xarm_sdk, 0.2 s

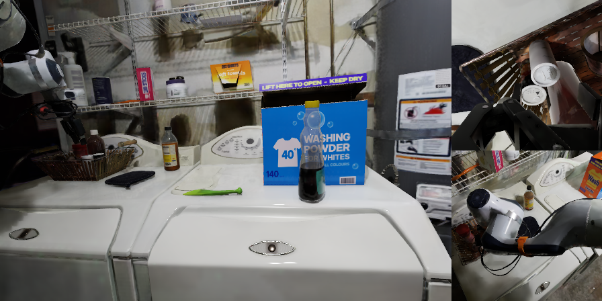R 449 636 155, 26 4 -97, -10 99 1, 60. Camera 185 -467 250, 69 71 -17, 71 -70 -7
arm.set_servo_cartesian([449.3, 635.6, 155.3, 179.3, 15.1, -174.2])
arm.set_gripper_position(620)

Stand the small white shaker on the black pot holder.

arm.set_servo_cartesian([455.8, 640.7, 152.5, 180.2, 15.4, -175.9])
arm.set_gripper_position(619)
